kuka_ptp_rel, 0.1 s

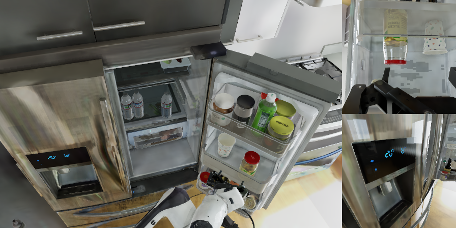R joints -69 -71 5 -151 37 136 -37, 225 -293 290, 66 -60 -44, 67 74 0, 88. Camera -257 52 1235, 67 -13 -73, -20 -98 0

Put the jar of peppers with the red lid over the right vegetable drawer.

PTP_REL {A1 0.57, A2 0.52, A3 -0.04, A4 -0.79, A5 1.13, A6 1.80, A7 -0.85}
